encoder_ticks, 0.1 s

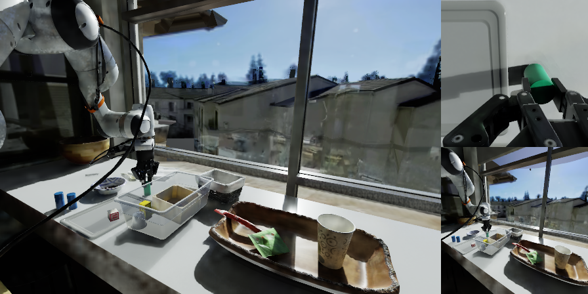R joints 31 41 -8 -101 7 142 108, 606 262 54, 0 0 -100, 100 0 0, 30. Camera -13 -469 435, 84 49 -22, 50 -86 2
2398,2517,1955,904,2129,3664,3280,30

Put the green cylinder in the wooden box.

2399,2523,1955,910,2129,3663,3282,0
